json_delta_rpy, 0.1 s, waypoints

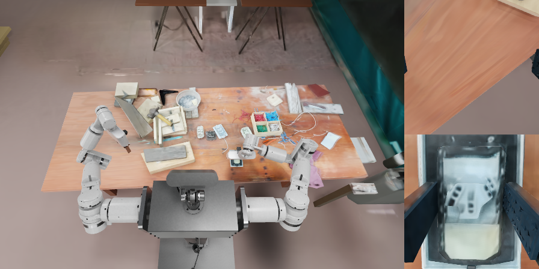R 417 -268 50, 34 0 -94, 0 -100 0, 47. L 408 426 227, -6 -2 -100, -66 -75 6, 94. Camera -165 -22 1336, 51 -1 -86, -1 -100 1

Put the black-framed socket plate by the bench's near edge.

{"right": {"position": {"x": -8.9, "y": -2.2, "z": -0.8}, "rotation": {"roll": 0.0, "pitch": -0.3, "yaw": -0.1}, "grip": 0.02}}
